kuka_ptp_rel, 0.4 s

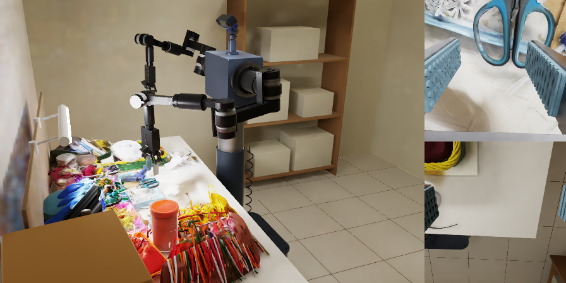R joints 20 7 -112 99 106 28, 379 -424 285, 4 1 -100, 4 -100 0, 84. L joints 4 74 -62 93 -87 116, 519 169 109, 0 0 -100, 32 -95 0, 53. Torso joints 243. Base. Camera 879 1854 872, -34 -88 -34, -93 36 0

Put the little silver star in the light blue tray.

L: PTP_REL {A1 7.20, A2 -15.46, A3 -17.16, A4 5.44, A5 4.83, A6 -2.07}
L: GRIP(54.3)
SET_base({forward 0.1, left -0.1, turn_left -0.09})
